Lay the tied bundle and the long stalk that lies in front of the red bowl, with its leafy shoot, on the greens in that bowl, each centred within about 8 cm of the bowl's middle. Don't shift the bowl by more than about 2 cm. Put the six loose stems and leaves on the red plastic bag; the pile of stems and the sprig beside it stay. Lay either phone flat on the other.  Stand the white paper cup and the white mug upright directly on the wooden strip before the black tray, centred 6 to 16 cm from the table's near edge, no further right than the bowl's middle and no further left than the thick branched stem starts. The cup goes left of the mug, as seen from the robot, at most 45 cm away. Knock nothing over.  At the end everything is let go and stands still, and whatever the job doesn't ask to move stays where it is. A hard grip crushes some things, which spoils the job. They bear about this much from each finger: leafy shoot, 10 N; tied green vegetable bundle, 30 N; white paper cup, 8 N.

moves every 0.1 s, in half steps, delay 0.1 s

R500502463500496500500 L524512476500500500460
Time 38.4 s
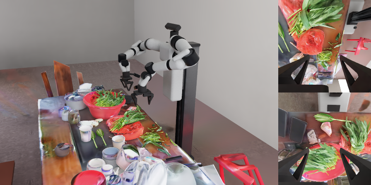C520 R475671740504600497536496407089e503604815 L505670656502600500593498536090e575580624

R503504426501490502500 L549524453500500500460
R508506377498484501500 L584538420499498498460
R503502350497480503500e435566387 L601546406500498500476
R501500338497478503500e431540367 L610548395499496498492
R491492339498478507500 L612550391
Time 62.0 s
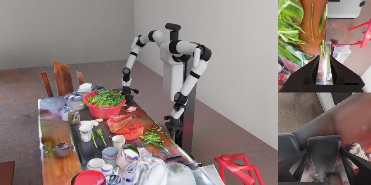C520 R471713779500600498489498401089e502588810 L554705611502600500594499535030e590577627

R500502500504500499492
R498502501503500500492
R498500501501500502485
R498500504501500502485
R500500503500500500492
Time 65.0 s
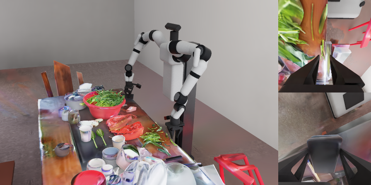C520 R476711806501600501489501401086e508583815 L554705611502600500594499535030e590577627

R490500495500498503505
R493500495
R493500495
R495500497
R496500495
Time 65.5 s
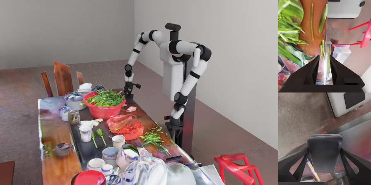C520 R475711806500600501490501401089e508583815 L554705611502600500594499535030e590577626

hold
hold
hold
R498496501 L490526501501502502500
R500490506 L480550501501504502500
R500474503 L483548504
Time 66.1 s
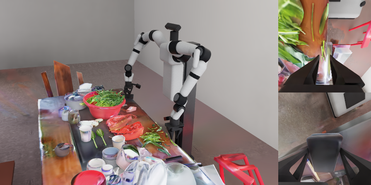C520 R475711806500600501490501400089e509581815 L552710611501600500594499534030e589579626

R500460500 L492530507
R502432506 L499516498
R513412512 L501512492
R516404518 L498510494
R512408516 L496510498
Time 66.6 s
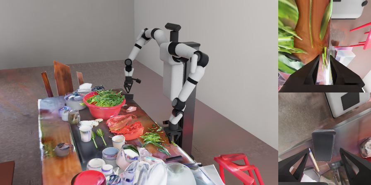C520 R476694805500600500492500400089e516573817 L551714612501600501594499533030e586585624

R508446512 L496508498
R507482508 L496508498
R510502505 L497508497
R510502505 L497508497
R510502505 L497508497
R510502505 L496508498
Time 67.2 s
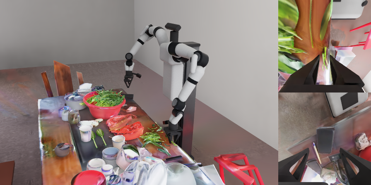C520 R476687807499600500491500400089e523567819 L551714612501600501594499533029e586585624

R505502503 L496508498
L496508498
L496508498
L496508498
L497508497
L496508498
L496508498
L497504497
L496500498
L496500498498502501471
L496500498498502501471
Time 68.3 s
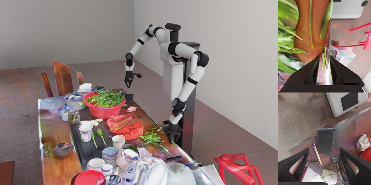C520 R477687807500600501490501400089e523568819 L551714612501600501594499533015e586585624

L499500498497500500485
L500500497497500500489
L500500494497500500489
L499500496500500500489
L499468498
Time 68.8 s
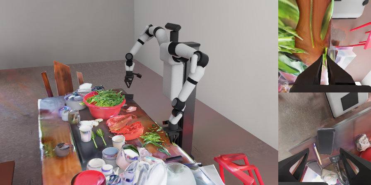C520 R477687807500600501490501400089e523568819 L551714612501600500594499533012e587583625

L500438500
L500422494
L502424490
L506456498
L503484500
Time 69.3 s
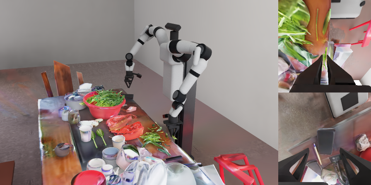C520 R477687807500600501490501400089e523568819 L551700610500600499594500533012e590575627

L504498505
L504500507
L505500506
L504500505
L503500503
hold
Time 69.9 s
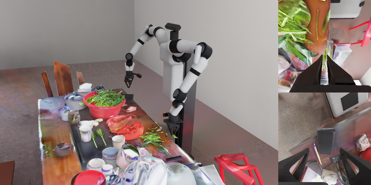C520 R477687807500600501490501400089e523568819 L551700611501600500594500533012e591574628

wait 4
L466488516
L431474530
L384472549
L361476556
L351486562
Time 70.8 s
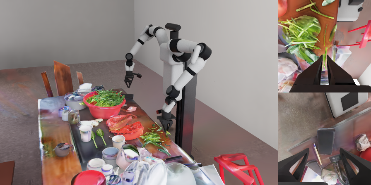C520 R477687807500600501490501400089e523568819 L534696619503600500594498534012e587577626

L353496568500500503490
L356500568
L354498570
L356504563
L361508559
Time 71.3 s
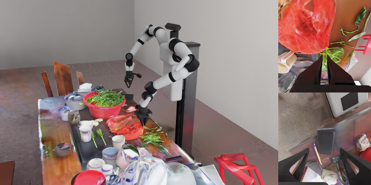C520 R477687807500600501490501400089e523568819 L500696635502600500594498534012e570593623

L399532548
L431550533
L471540509498498501514
L495526504500498500511
L497506497498498501509
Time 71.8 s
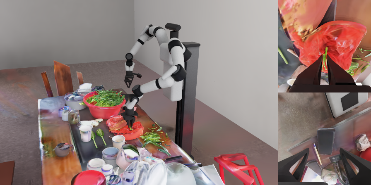C520 R477687807500600501490501400089e523568819 L485704642502600501594498534022e556605626

L495500494
L495500497
L493500495
L496500495
L496500495
L497500497
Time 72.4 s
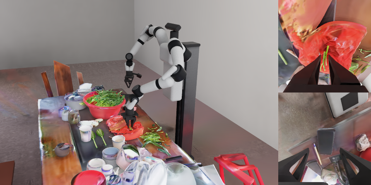C520 R477687807500600501490501400089e523568819 L485704642502600500594499534022e556605626

L496500498
hold
hold
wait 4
L525472492500502500500
L549446487500504500500
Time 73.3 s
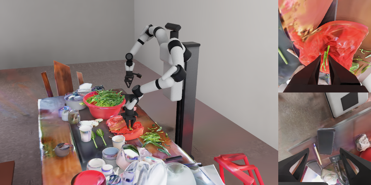C520 R477687807500600501490501400089e523568819 L485703642501600500594499534022e560603625

L597458469500506500500
L628484456498508501500
L652502453499506496500
L656506458500504494500
L645514463502506499500
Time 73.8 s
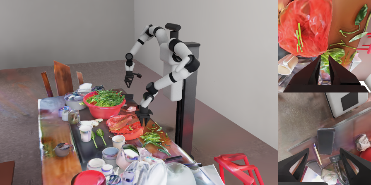C520 R477687807500600501490501400089e523568819 L514697633500600499596501528022e576589623

L645526460500506497500
L616542472
L585550482
L541534496
L516512507
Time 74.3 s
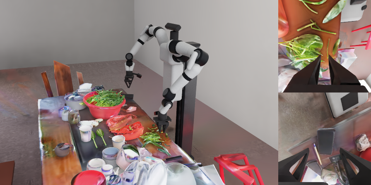C520 R477687807500600501490501400089e523568819 L538706626501600499597500525022e586582625

L502500506
L500498506
L500498506
L501498504
L503500503
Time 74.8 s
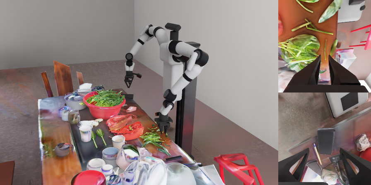C520 R477687807500600501490501400089e523568819 L538706627501600500597499525022e586583625

L503500503
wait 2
L501520502
L501540502
L500540500
L498530501
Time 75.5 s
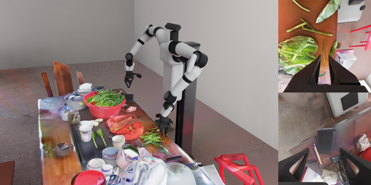C520 R477687807500600501490501400089e523568819 L540712628502600501597498525022e585585624

L490516495
L493512495
L496508498500500503478
L496504495498500501478
L500502497498500501492
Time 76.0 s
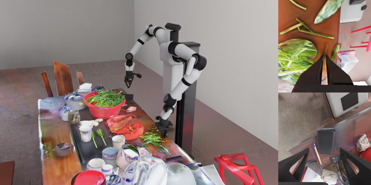C520 R477687807500600501490501400089e523568819 L539714627501600500597499525003e583588624

hold
hold
L497502497
L497470497
L499440498
L498422494
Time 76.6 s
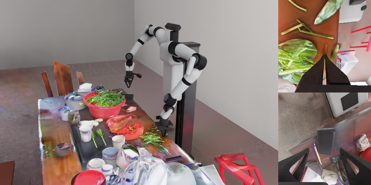C520 R477687807500600501490501400089e523568819 L539710628500600501597499524003e585586624

L498424489
L502456496
L500484497
hold
hold
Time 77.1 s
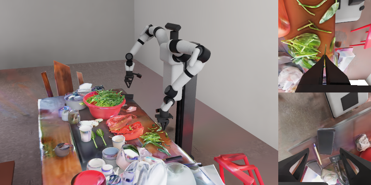C520 R477687807500600501490501400089e523568819 L538700627500600499597500525003e588578626

hold
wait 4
L468492515
L435484529502498499498
L391484548501496502498
L365484555
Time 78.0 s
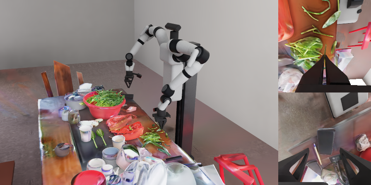C520 R477687807500600501490501400089e523568819 L529699631502600500596498527003e583582625

L360490565500498503498
L363496568501496502498
L365504563501496504498
L369508557500496503498
L404528545
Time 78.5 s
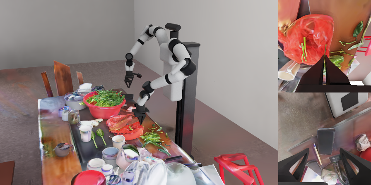C520 R477687807500600501490501400089e523568819 L497699646502600500595498531003e566597624

L428542533
L471536512500498500514
L494524502500498500510
L499508496498498501507
L496502495
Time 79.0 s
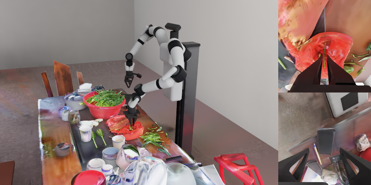C520 R477687807500600501490501400089e523568819 L488704650501600501595499530013e557607626

L496500495
L496500495
L498500494
L497500497
hold
hold
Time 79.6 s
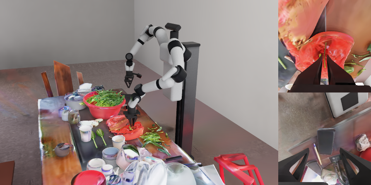C520 R477687807500600501490501400089e523568819 L488704650501600500595499531013e557606626

hold
hold
L516474494500504500514
L531448490500510500514
L574454473499514498508
L608476460499516498500
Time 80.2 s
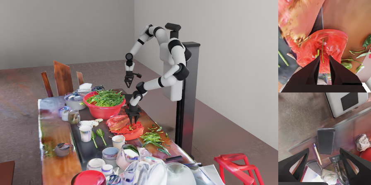C520 R477687807500600501490501400089e523568819 L496697647499600500597501523026e566598625

L631496450500516497500
L631502450500516497500
L627502454499516498500
L629504460500516497500
L628518462500514497500
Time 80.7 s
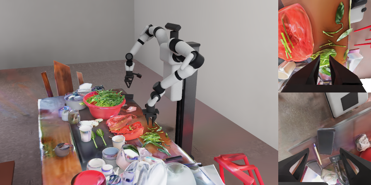C520 R477687807500600501490501400089e523568819 L524698637500600500600501509026e582584624

L622530461499512498500
L595542476500506497500
L569548483
L533530495
L514512507
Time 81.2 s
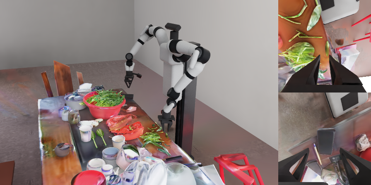C520 R477687807500600501490501400089e523568819 L544706630500600498600500505026e588579626

L502502509
L502500509
L499500508
L501502507
L501500507
L501500504
hold
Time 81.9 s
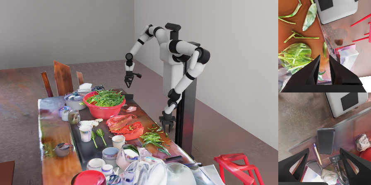C520 R477687807500600501490501400089e523568819 L545706631501600499600499504026e588581626

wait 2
L498518501500498500500
L498536501500496500500
L500540500
L503530495
L498518491
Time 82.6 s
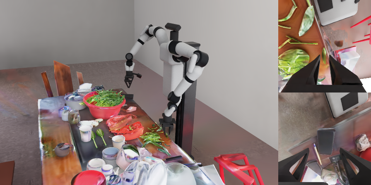C520 R477687807500600501490501400089e523568819 L545713633500600500600500504026e586585625

L499514493
L499508493499498498475
L499504493500498500475
L501502492500498500489
L502502493499498498489
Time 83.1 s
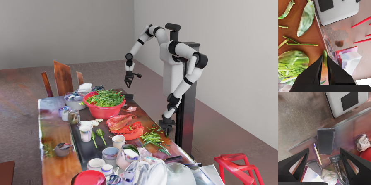C520 R477687807500600501490501400089e523568819 L544714632500600501600500504013e585586625

L502502493499498498489
L500470494
L502440496
L500424494
L502426490
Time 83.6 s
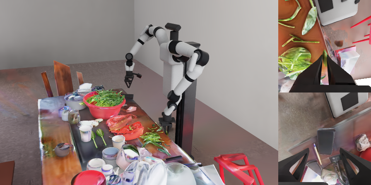C520 R477687807500600501490501400089e523568819 L544704632500600500600500505013e588580626

L505458493
L503484495
L503498503
L504500502
L506500500
L506500500
L504500502
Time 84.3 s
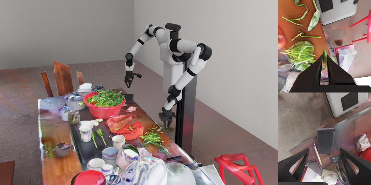C520 R477687807500600501490501400089e523568819 L544700631500600500600500505013e591575628

hold
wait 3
L466492513498496501490
L433486526498492501490
L387484547501490504490
L361484553501488504490
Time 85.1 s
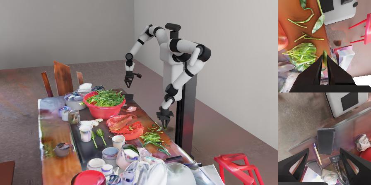C520 R477687807500600501490501400089e523568819 L531698636502600499599498513013e584581626

L355490558500486503490
L358496564503488503490
L362502563503488503490
L368508552500486503490
L402528545501490502490
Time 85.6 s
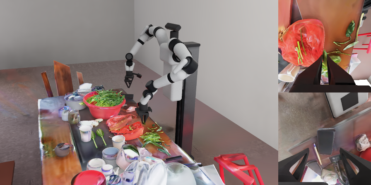C520 R477687807500600501490501400089e523568819 L500698648501600499597500524013e569595623

L431544536
L473540515502498499514
L495524504499498498511
L497506497497500500509
L496502495
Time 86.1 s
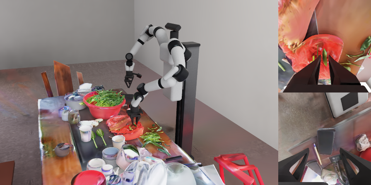C520 R477687807500600501490501400089e523568819 L492704653501600500597499526022e559605626

L496500495
L496500495
L496500495
L496500495
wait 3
L515476503500496500500
L531450508500494500500
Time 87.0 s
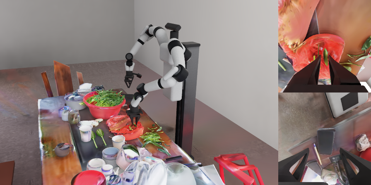C520 R477687807500600501490501400089e523568819 L493702653501600500596499527022e562603625

L571458518501492502500
L601478519498490501500
L627500522500488497500
L630510528500488497500
L623522526502490499500
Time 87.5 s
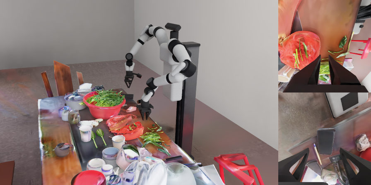C520 R477687807500600501490501400089e523568819 L515697659499600499594501534022e571598623

L617534526502490499500
L591544520500494497500
L565546518e503512503
L528526511e491504502
L504506505
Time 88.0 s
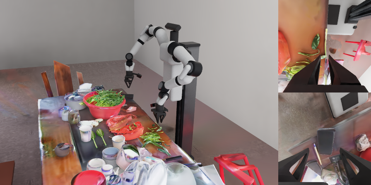C520 R477687807500600501490501400089e523568819 L538708664504600499592496538022e578598624

L482492500
L490496503
L493496504
L494496502
L496498501
